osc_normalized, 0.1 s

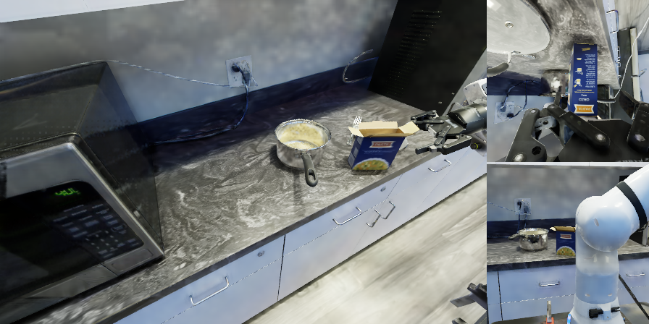R 539 -142 96, 44 77 -46, -87 48 -3, 87. Camera 325 463 469, 69 -29 -66, -45 -89 -8

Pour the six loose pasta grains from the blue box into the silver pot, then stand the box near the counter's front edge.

[0.003, -0.003, 0.001, 0.005, -0.001, 0.002, -1.00]
